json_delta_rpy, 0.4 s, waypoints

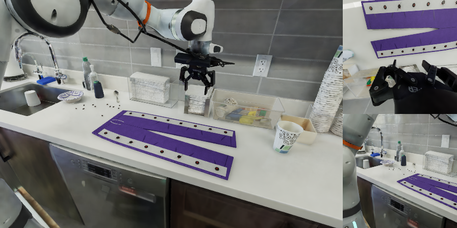R 694 -165 191, 3 1 -100, -8 100 1, 88. Camera 28 -467 481, 74 47 -49, 55 -84 1

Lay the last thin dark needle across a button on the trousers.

{"arm": {"position": {"x": -24.7, "y": 10.0, "z": 11.9}, "rotation": {"roll": -0.7, "pitch": 1.6, "yaw": 6.3}}}
